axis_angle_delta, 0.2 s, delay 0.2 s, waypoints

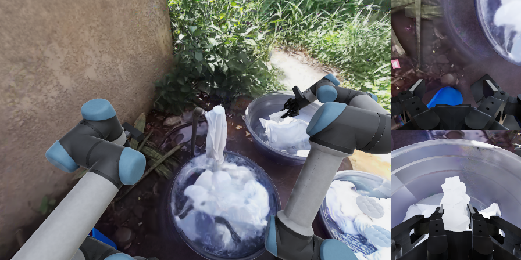R 727 -463 249, 8 55 -83, 99 -12 2, 30. L 322 331 417, -4 0 -100, -66 -75 2, 85. Camera -46 80 1026, 66 -1 -75, -5 -100 -3

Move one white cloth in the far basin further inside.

right position: -0.5 -2.0 -0.8; rotation: 0.98 -0.07 -0.18 8.8; gripper: 0.0
left position: 0.0 0.0 0.0
